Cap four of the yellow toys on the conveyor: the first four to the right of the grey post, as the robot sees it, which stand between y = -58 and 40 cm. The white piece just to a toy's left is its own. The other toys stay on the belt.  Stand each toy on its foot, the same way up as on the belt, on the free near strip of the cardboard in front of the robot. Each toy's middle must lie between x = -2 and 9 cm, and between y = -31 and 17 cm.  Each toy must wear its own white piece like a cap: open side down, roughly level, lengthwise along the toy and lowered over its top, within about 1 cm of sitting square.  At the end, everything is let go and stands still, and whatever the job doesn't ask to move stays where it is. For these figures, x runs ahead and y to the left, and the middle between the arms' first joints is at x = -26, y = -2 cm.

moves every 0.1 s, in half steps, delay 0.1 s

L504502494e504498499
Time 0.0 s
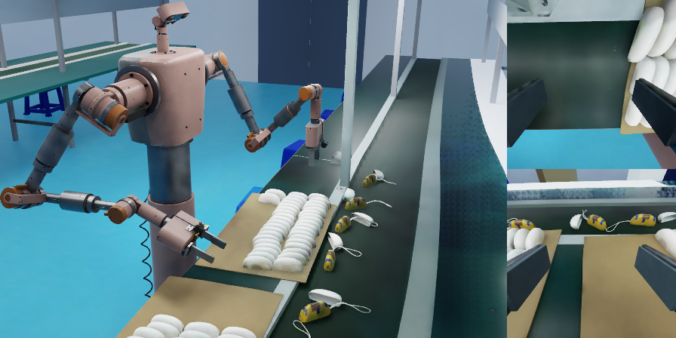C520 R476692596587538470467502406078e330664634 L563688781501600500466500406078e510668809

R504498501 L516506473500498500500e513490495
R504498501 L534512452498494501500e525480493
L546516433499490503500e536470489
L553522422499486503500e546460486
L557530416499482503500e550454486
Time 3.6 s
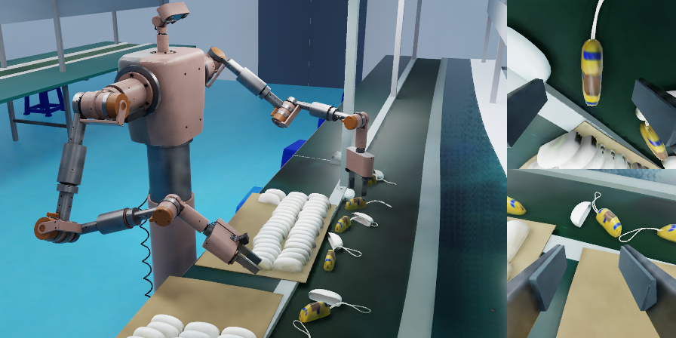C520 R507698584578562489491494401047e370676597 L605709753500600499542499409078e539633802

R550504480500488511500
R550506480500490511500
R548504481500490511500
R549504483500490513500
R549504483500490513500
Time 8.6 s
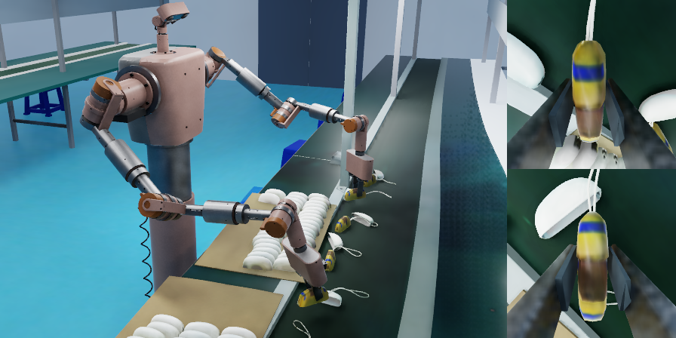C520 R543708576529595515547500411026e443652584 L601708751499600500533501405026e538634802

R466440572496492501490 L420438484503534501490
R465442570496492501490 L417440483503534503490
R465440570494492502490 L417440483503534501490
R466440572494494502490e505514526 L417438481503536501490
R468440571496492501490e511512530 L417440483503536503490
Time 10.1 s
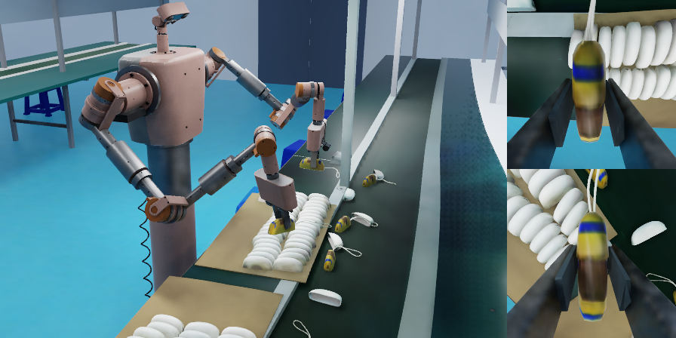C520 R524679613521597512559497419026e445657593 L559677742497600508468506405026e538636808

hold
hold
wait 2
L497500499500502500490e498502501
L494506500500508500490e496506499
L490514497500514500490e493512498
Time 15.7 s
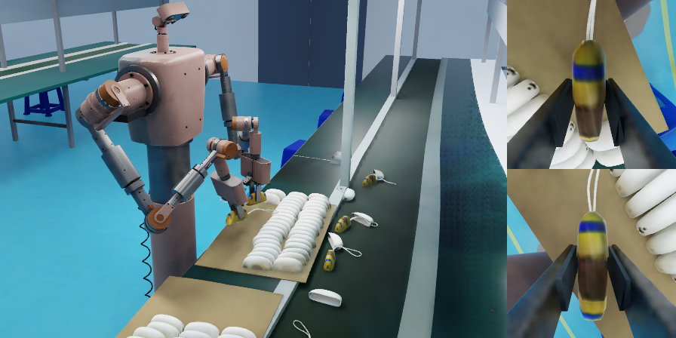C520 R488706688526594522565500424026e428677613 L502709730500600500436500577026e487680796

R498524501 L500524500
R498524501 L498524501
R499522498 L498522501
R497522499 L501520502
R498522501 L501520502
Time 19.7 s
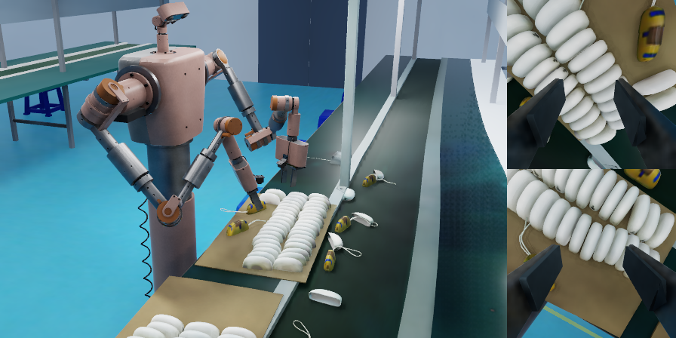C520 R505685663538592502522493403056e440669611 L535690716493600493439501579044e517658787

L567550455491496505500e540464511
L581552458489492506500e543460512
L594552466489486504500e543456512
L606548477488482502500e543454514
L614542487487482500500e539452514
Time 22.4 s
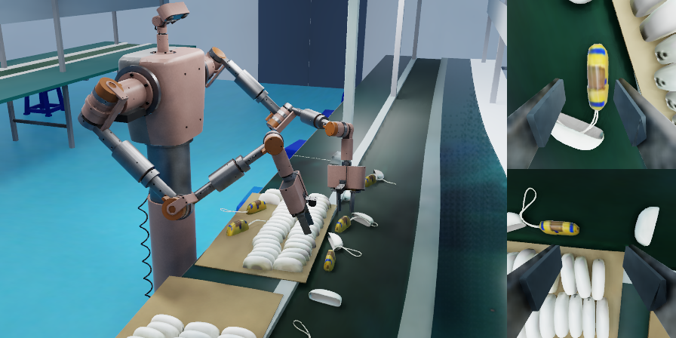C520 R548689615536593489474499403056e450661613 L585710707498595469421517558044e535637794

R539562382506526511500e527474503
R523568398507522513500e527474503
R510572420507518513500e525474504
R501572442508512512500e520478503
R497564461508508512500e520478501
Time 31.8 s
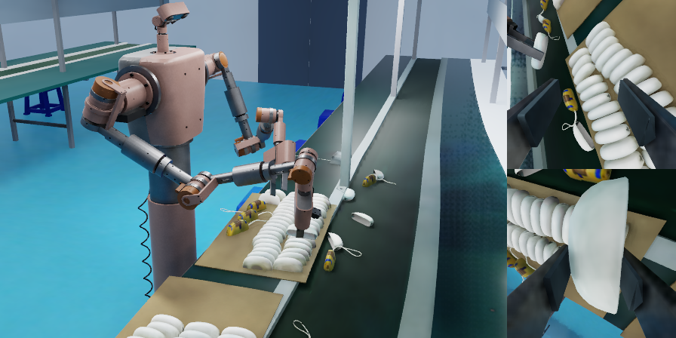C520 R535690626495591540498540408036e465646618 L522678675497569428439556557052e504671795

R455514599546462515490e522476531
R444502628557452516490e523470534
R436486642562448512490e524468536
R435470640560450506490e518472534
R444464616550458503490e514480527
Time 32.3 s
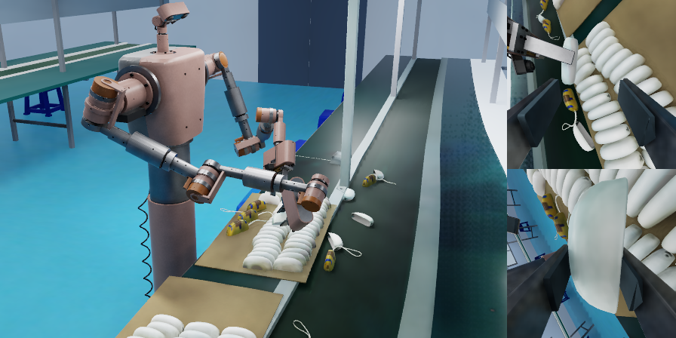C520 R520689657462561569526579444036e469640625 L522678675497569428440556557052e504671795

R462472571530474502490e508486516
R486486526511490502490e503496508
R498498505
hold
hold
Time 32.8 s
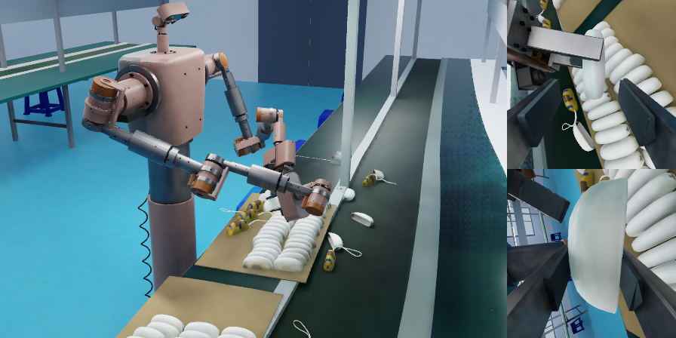C520 R515685666452551572531586459036e471637628 L522678675497569428440556557052e504671794

hold
L495518480501500502500e502498493
L488552447501498504500e504494482
L486562443e503492480
L492534473e502496487
L498508494
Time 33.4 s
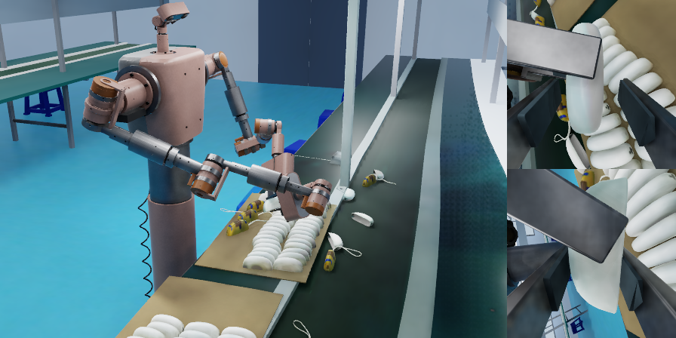C520 R515685666452551572531586459036e471637628 L520688667496570429439554557052e504670793

hold
hold
hold
L500500500500500500460
L500500500500500500460
L500500500501500502469
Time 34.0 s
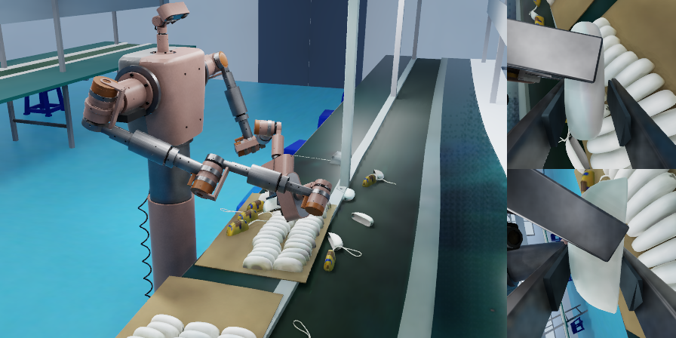C520 R515685666452551572531586460036e471637628 L520687666496570428439555557027e504670792

L500500500501500502475
L500500500500500500475
L500500500500500500475
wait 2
R500500500499500498523
R500500500499500498523
R511488483500500500515
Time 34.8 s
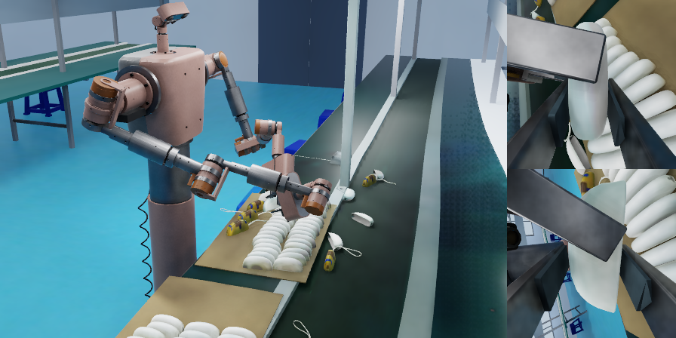C520 R516685666453552572532586459058e472636628 L520687666496570429438554557027e504670792

R521474465
R526448461495502493500
R522430467491500486500
R514440485488498479488
R505454496487500475488
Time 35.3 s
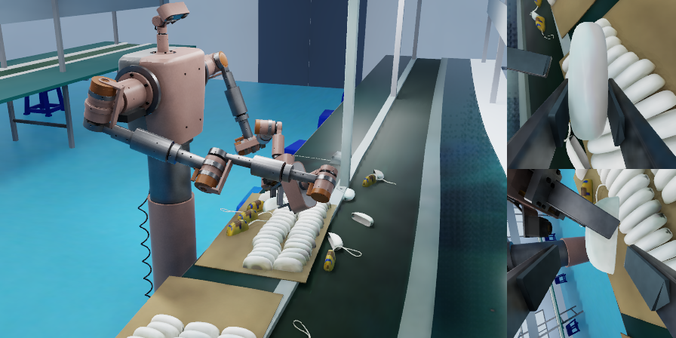C520 R521673658458560568539580454050e474632626 L520687666496570429438554557027e504670792

R501478502490500484500
R499496504
Re497508492
Re497506491
hold
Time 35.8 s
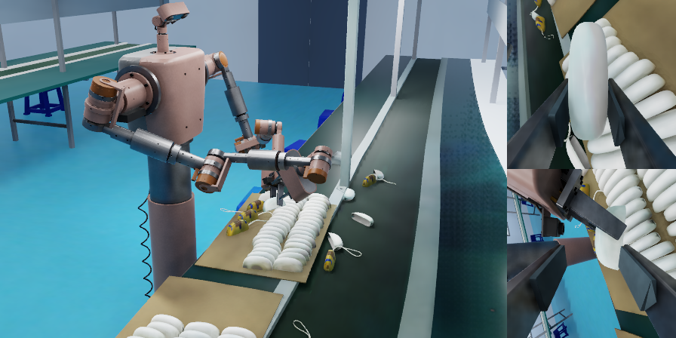C520 R521670659461565566545576452047e472635633 L520687666496570429438554557027e504670792

hold
hold
hold
hold
hold
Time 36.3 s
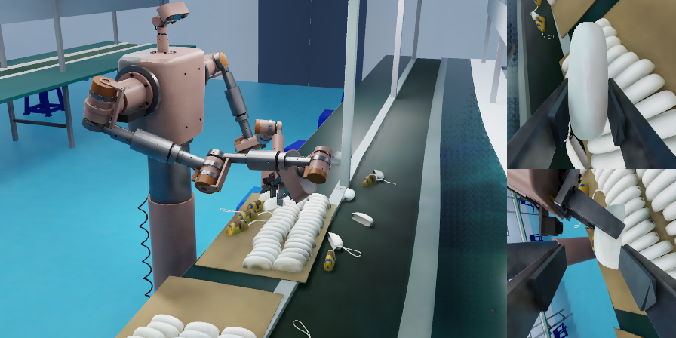C520 R521670658462565565545575451047e472636632 L520687666496570429438554557026e504670792

hold
R504504499499500498500e499502498
R518520496494498489500e499504496
R535542492488496479500e496508495
R551560488482494468500e495512493
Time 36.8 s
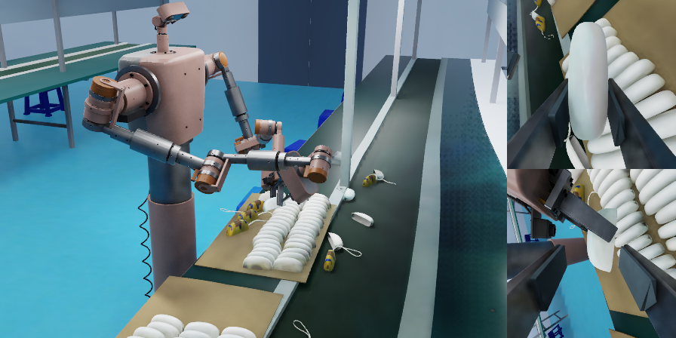C520 R525674658466571562551569449047e472637632 L520687666496570429438554557026e504670792

R564572482478490461500e493516492
R572580474472484457500e492516488
R578582468469480456500e491518486
R580582463467476455500e490520484
R577578460467474456500e488522483
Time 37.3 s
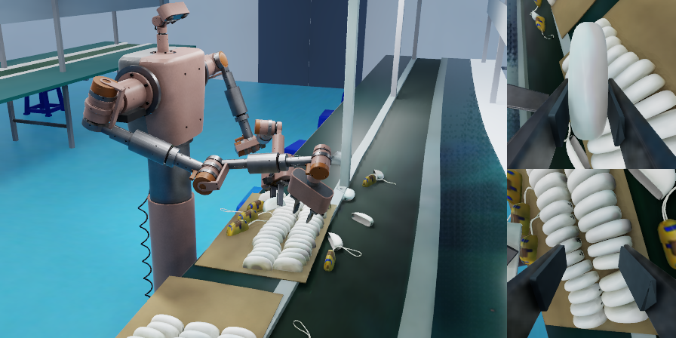C520 R545694651492592539581528448047e470640629 L520687666496570429438554557026e504670792

R573572459468472458500e487522481
R565564462469472462500e488520483
R554556468472472470500e490516484
R544544474477476476500e493510486
R531532480481482483500e494508489
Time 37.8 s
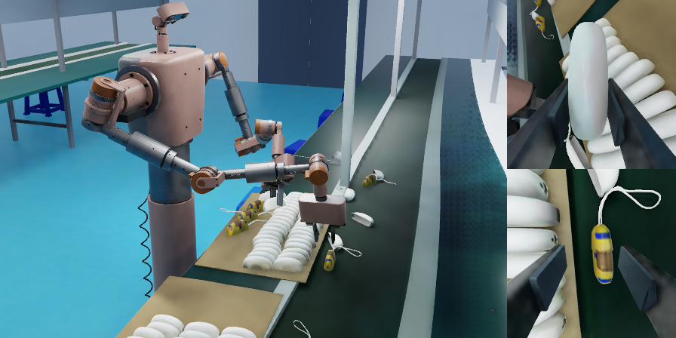C520 R561710643517597516595489470047e467645625 L520687666496570429438554557026e504670792

R517518488490490491500e495506493
R506506494497496497500e497504497
hold
hold
hold
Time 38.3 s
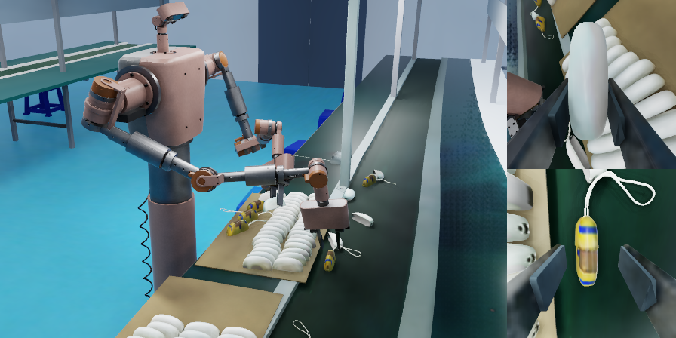C520 R564712641520597512595484475047e467646624 L520687666496570429438554557026e505670793

hold
L491504510503500503490e501500502
L470516534513502512490e503500508
L446526564524504521490e503502514
L427532594533506527490e501504521
L417530612536506530490e501506525
L418524623539508526490e501506527
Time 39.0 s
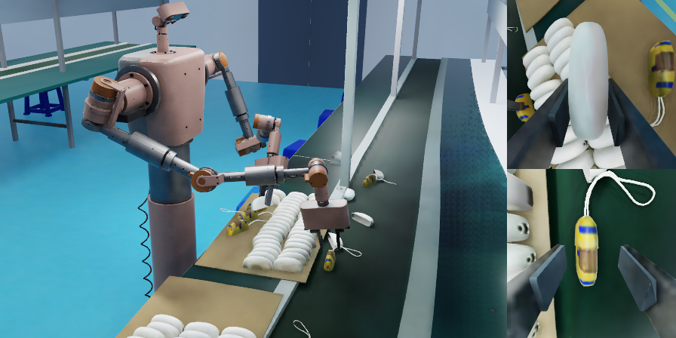C520 R564712641520597512595484475047e467646624 L505694685478582447432526568026e505670795

L430514618537510521490e502504523
L446508598529508515490e500504519
L466504561518506508490e498504513
L488502526507504502490e500502506
L498500505
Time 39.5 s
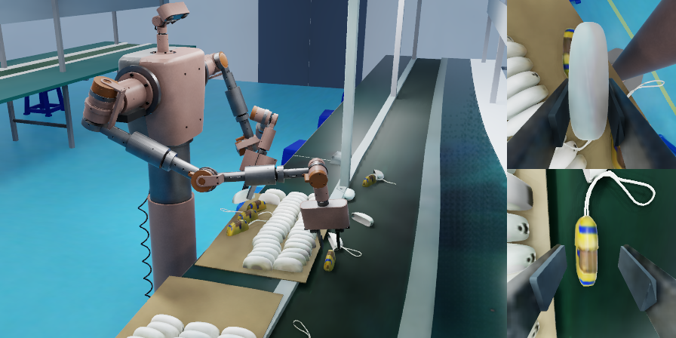C520 R564712641520597512595484475047e467646624 L493696706466588468435502576026e505671800

hold
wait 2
L500508500e495504504
L500522500e490508508
L500526500e489508510
L500516500e494506506
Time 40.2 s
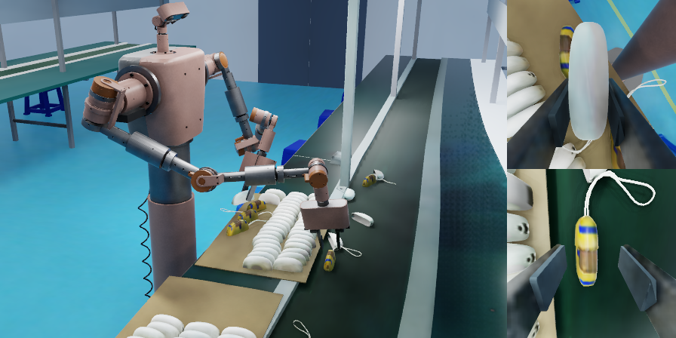C520 R564712641520597512595484475047e467646624 L493699706466588468435502576026e504672800

L500504500
hold
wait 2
L496510476e497500486
L483532428499500503490e489496451
L471548394499502503490e484492425
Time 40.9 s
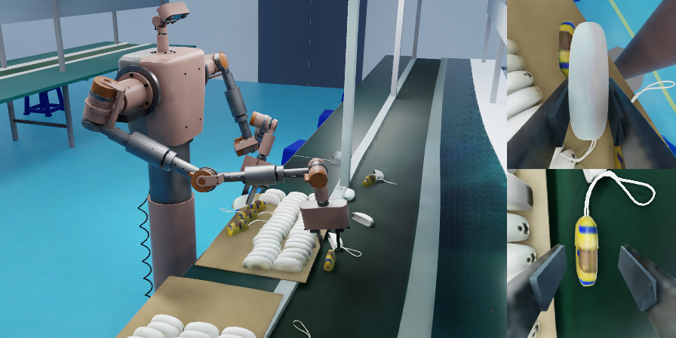C520 R564712641520597512595484475047e467646624 L492703700465588468435501576026e503672797

L474540414e485490435
L486518460e493494469
L495504491
hold
hold
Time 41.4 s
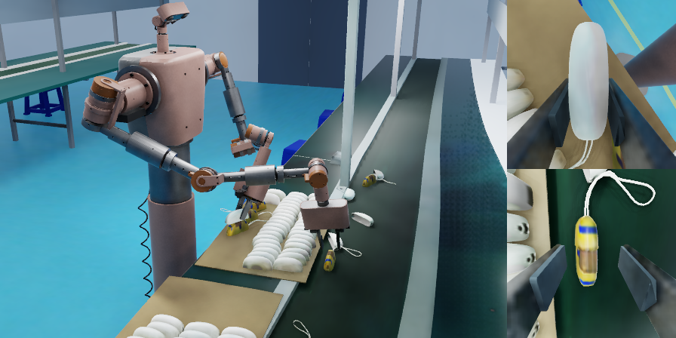C520 R564712641520597512595484475047e467646624 L488709688465588468435502576026e501671788

hold
L502502499
L500504500
L500504500
L500504500
L500504500
L500504500
L500506500
L500506500e489506498
L501506502e489506498
hold
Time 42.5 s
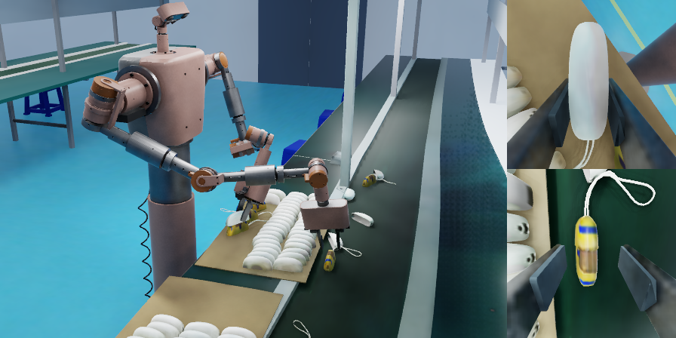C520 R564712641520597512595484475047e467646624 L488710688465588468435502576026e500671788

L499502498
L499504498
L500506500
L500506500
L500504500
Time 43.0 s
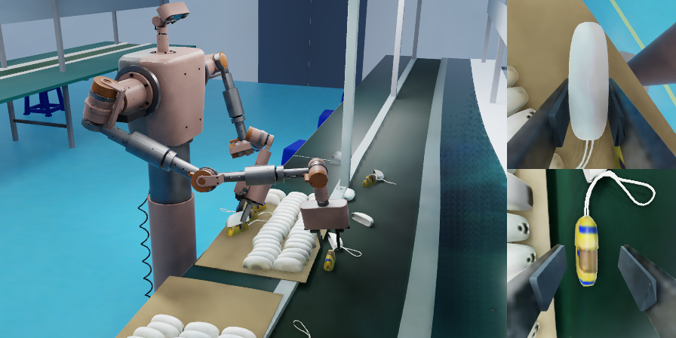C520 R564712641520597512595484475047e467646624 L488711689465588468435502576026e499672788

L500504500
L500504500
hold
L500504500
L500506500
L500504500
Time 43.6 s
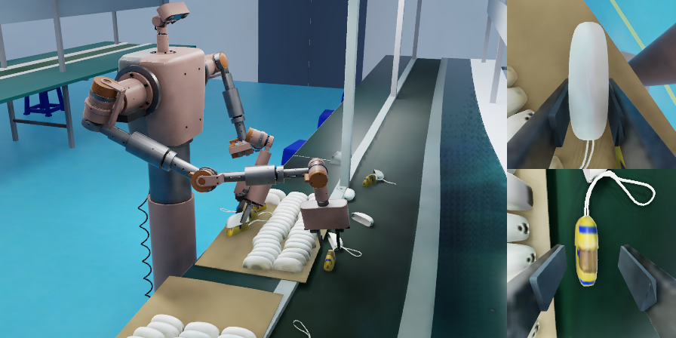C520 R564712641520597512595484475047e467646624 L488712688465588468435502576026e499672789

L500504500
L500504500
hold
L500504500
L500506500
L500500500
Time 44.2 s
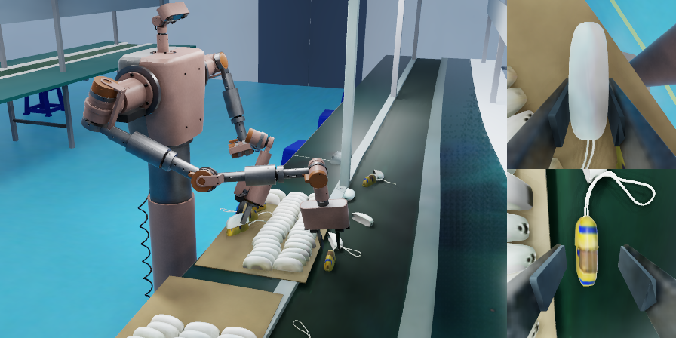C520 R564712641520597512595484475047e467646624 L488712688464588468435502576026e499672789

L500500500
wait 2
R503510501 L500502500500500500519
R503520503 L500502500500500500519
R501524502 L501502502500500500510
R501524502500502500500
R500524500
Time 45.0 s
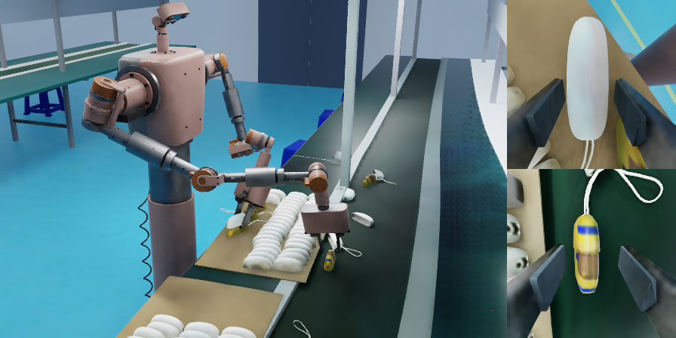C520 R564716641520597512595483474047e467646625 L488713688465588468435502576045e498672789

R500522500
R498524501
R498524501
R500514500500500500460
R500504500500500500460
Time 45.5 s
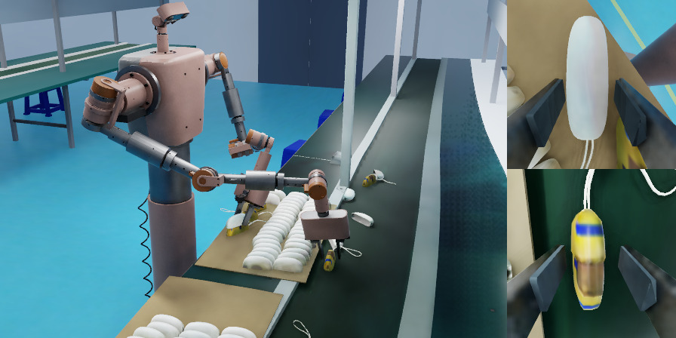C520 R564722641520597512595483474027e467646625 L488713688465588468435502576045e498672789

R500498500500500500474
R500498500500500500474
R500500500500500500475
hold
R498470501 L499468498500500500512
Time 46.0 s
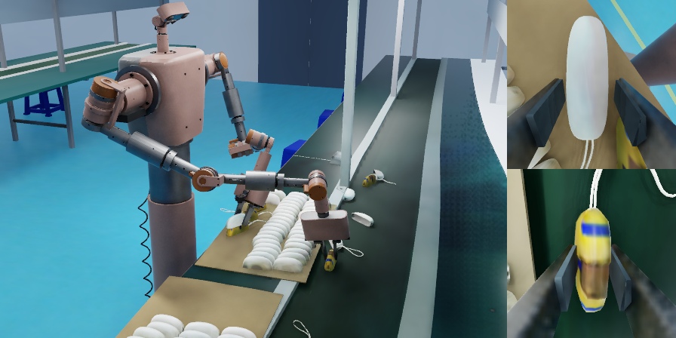C520 R564722641521597512595483474026e466647625 L488713688465588468435502576045e499672788

R494440502 L500436500500500500512
R464428511499506498490 L529422492500488500500
R432426518497514499490 L557418486500476500500
R421436522497512499490 L575426484500470500500
R423442521499512498490 L585434482500468500500
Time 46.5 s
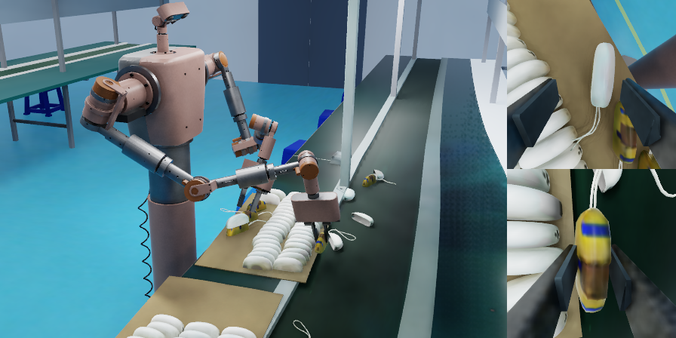C520 R553704645522597510593483466026e460654623 L497695686469588464425500566056e505667785

R423444521499512498490 L589436483500466500500e556458497
R423442521497512499490 L589436483500466500500e565450502
R423442523498512501490e477520489 L590436485499468498500
R423442523500512500490e482514485 L588436486500466500500
R423442521497510499490 L588436486500466500500e554444498
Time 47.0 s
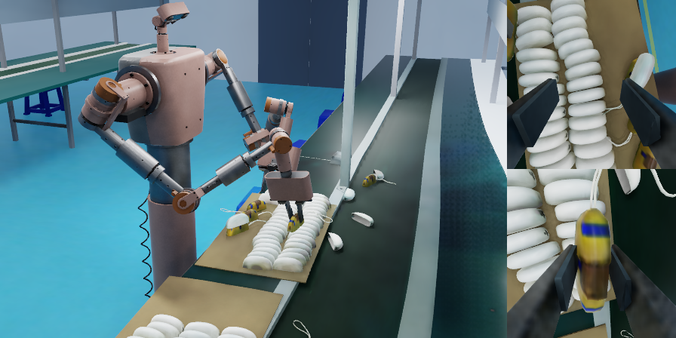C520 R532689650523597506587483454026e452662623 L521679682481588456408499538056e516657782

R423442521497512499490 L587436482500468500500e562434501
R436454518499512498490 L576448488501468497500
R452464515499512498490 L559460492502466499500
R476480509499508498490e502498495 L530478496500482500500e520476503
R495494504e504496488 L506492498e516484509
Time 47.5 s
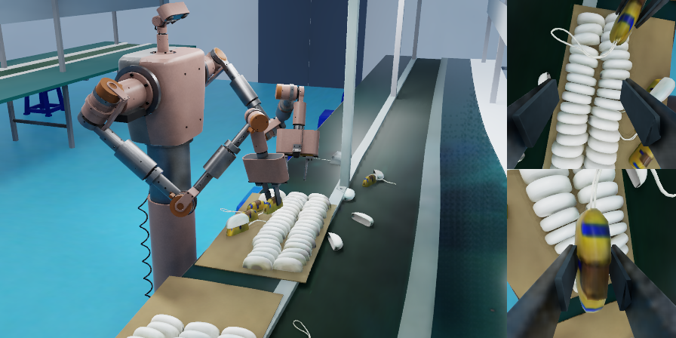C520 R517679654523597503582482445026e450664624 L537667679493588453401499512056e524647781

hold
hold
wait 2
L504508494e500500500
L513526483501498502500e502496499
L525552470499496504500e504494499
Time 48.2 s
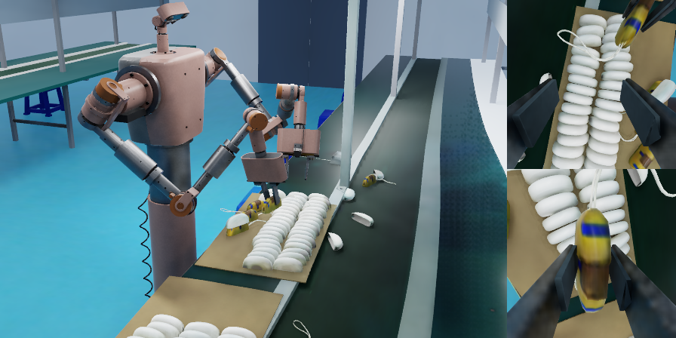C520 R517679654523597502582482445026e450664623 L538669678493588453401498511056e526645781

L540576462498496507500e506492498
L557596465499494504500e508490497
L573608472501488502500e508488497
L583614483501486502500e508486497
L590614497499486498500e508488497
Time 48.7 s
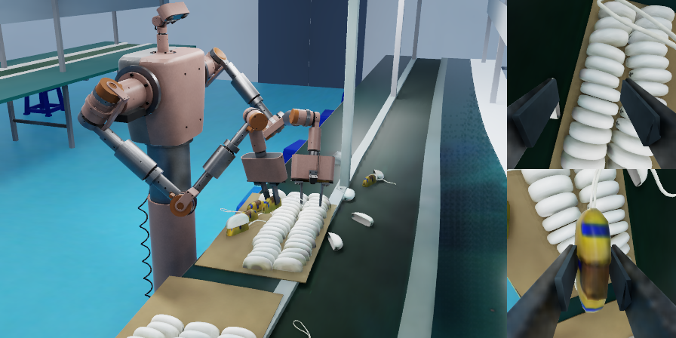C520 R517679654523597502582482445026e450664623 L554694669494587451400495504056e527643781

L593606511501484496500e508490499
L584590521501484496500e506490500
L568568523501488496500e504492501
L543540519501492496500e503496501
L518514508e503498501
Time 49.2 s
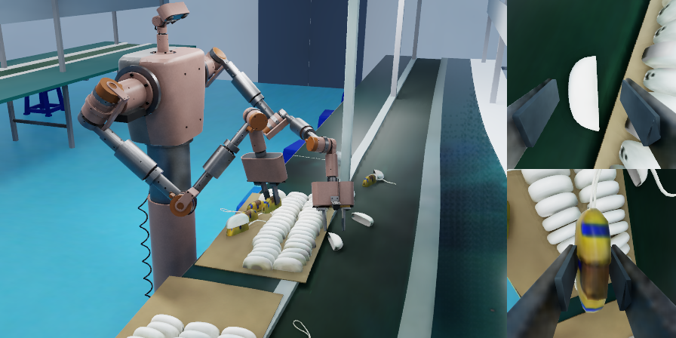C520 R517679654523597502582482445026e450664623 L573714673503587450400499492056e529640781

L503504501
hold
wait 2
R494510500498502501490e492506496
R475538501498510501490e471522489
R449568505497518499490e441542478
